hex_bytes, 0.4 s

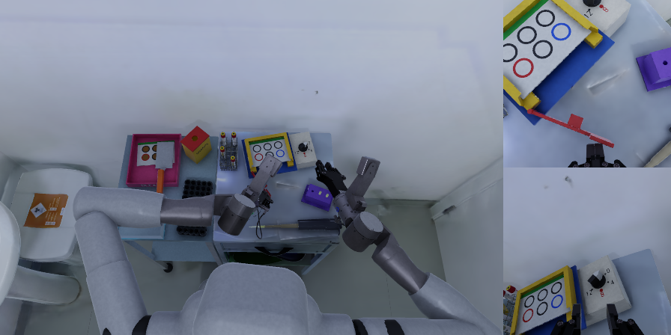R 216 971 435, -23 40 88, 87 49 1, 27. L 39 1030 365, 32 82 47, 82 0 -57, 0. Camera 1134, 0 92 40, 100 0 0

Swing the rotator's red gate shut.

8008008008008008009BA9E08759498058037FFFFF
